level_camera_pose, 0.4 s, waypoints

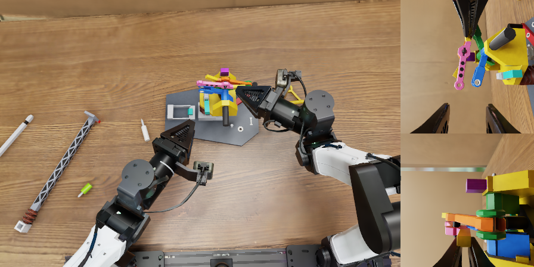R 68 716 350, -86 6 51, 7 100 -1, 8. L -49 691 248, 52 17 84, -5 98 -17, 32. Camera 900, -3 94 33, 100 4 0
R517679337414506551507600499008 L488673312552517584495598483032

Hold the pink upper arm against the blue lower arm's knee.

R517679339414506551507600500000 L488673312552517584495598483031
